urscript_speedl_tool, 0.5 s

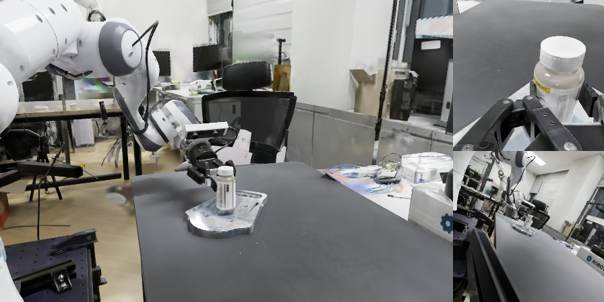R -7 325 887, 45 28 -85, -88 0 -47, 49. Camera 417, 0 25 97, 100 0 0

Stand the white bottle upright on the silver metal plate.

speedl(in_tool([-0.016, 0.001, 0.005, 0.01, 0.00, -0.01]), a=5)
rq_move(229)
